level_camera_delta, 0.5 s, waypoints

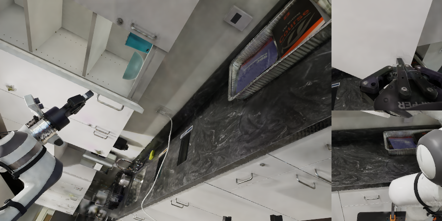R -376 -119 686, 62 38 68, 73 2 -68, 0. Camera 541, -40 21 89, 47 88 0

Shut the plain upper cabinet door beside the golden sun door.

R571495544499504498500
